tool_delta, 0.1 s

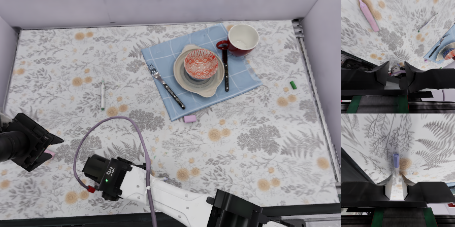R -68 730 22, 2 100 0, -6 0 100, 26. L -305 574 100, -1 95 33, 59 -26 77, 47. Camera 746, 0 95 32, 100 0 0

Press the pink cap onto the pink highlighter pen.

R497508463500502500499 L507494509501495525501
